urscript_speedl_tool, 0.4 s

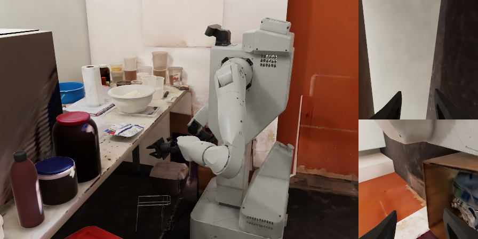R 266 887 1912, 82 54 -20, -49 84 23, 54. L -158 741 1542, -84 35 42, 35 93 -7, 37. Camera 581, 0 34 94, 100 0 0

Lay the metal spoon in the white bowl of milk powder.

speedl(in_tool([0.000, 0.000, 0.000, 0.00, 0.00, 0.00]), a=5) # right
rq_move(101) # right
speedl(in_tool([0.045, 0.004, -0.102, -0.15, 0.24, -0.24]), a=5) # left
rq_move(149) # left
